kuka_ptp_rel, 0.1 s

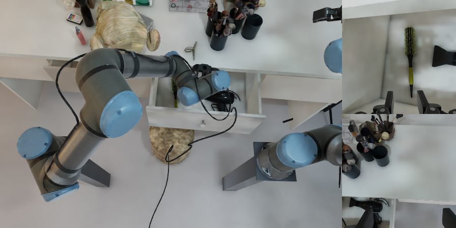R joints -73 -54 -111 -77 83 15, 376 -509 431, 49 1 -87, 1 -100 0, 87. L joints -146 -132 -91 -55 115 -61, 334 -92 -32, 30 33 -90, 8 -94 -32, 34. Camera -224 -8 1129, 35 -1 -94, 2 -100 2

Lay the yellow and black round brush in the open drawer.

L: PTP_REL {A1 -0.07, A2 2.50, A3 -0.09, A4 -1.60, A5 -0.36, A6 0.23}
L: GRIP(34.0)
